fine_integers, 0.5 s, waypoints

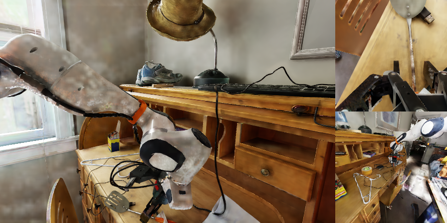R 555 -333 18, -12 47 -87, 98 22 -2, 36. Camera 222 -675 459, 77 61 -19, 62 -78 2
55463,-33348,1773,-16900,-21040,-4216,3573

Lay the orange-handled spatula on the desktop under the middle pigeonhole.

55643,-33042,2040,-16617,-21306,-4287,3493
